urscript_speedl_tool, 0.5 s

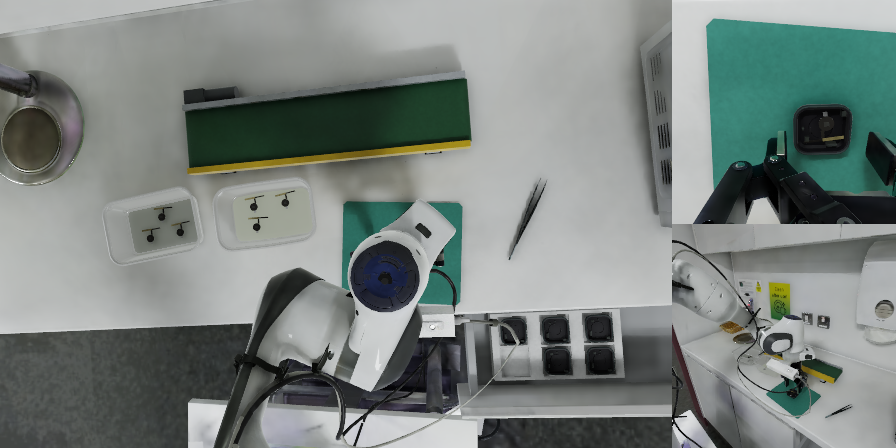R -45 875 -60, 0 100 0, -100 0 -5, 65. Camera 917, -17 99 -1, 99 17 0

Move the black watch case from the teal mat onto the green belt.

speedl(in_tool([0.000, 0.001, 0.002, 0.00, 0.00, 0.00]), a=5)
rq_move(67)
